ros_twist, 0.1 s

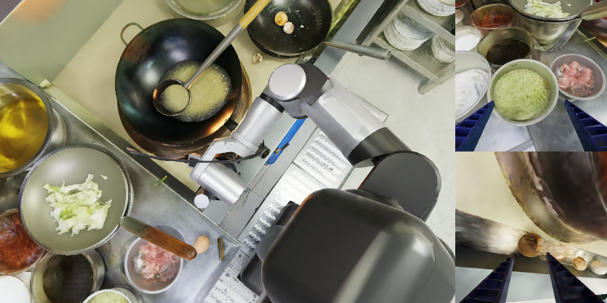R 318 -146 23, 19 -31 -93, 43 -83 36, 50. L 246 418 174, 75 -31 -59, -38 -93 0, 103. Camera 212 4 981, 12 -17 -98, -80 -59 0

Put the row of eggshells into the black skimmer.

right_twist: {linear: {x: 0.011, y: -0.034, z: -0.065}, angular: {x: -0.03, y: -0.01, z: -0.01}}
right_gripper: {position: 0.050}
left_twist: {linear: {x: 0.000, y: 0.000, z: 0.000}, angular: {x: 0.00, y: 0.00, z: 0.00}}
left_gripper: {position: 0.103}
